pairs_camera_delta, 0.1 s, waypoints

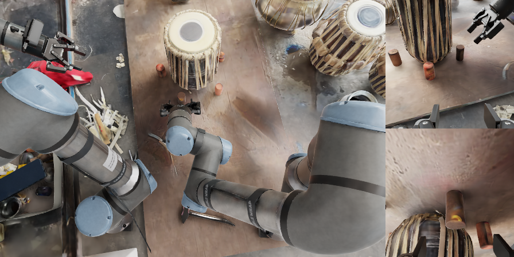R -46 -101 943, -3 -45 89, -100 6 0, 79. L -394 -238 872, 82 24 52, -13 96 -25, 56. Camera 989, -1 -26 -97

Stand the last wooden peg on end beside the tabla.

R: position x=+0 y=+1 z=-49 rotation rx=+0.2 ry=-0.2 rz=+0.0 grip=+8 | L: position x=+0 y=+0 z=+0 rotation rx=+0.0 ry=-0.2 rz=+0.2 grip=+1
